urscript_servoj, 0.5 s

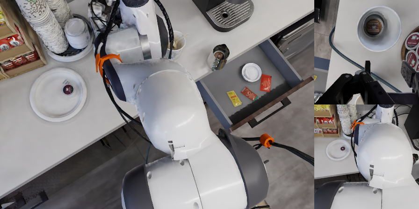R joints 3 8 -18 -122 2 132 58, 555 -142 195, 3 -2 -100, 96 28 2, 52. Camera 163 25 1086, 23 -13 -96, -49 -87 0
servoj([0.0556, 0.1449, -0.3085, -2.1241, 0.0345, 2.3070, 1.0113])
rq_move(105)

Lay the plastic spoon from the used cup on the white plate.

servoj([-0.0360, 0.2059, -0.2910, -2.0387, 0.0968, 2.3125, 0.4400])
rq_move(104)
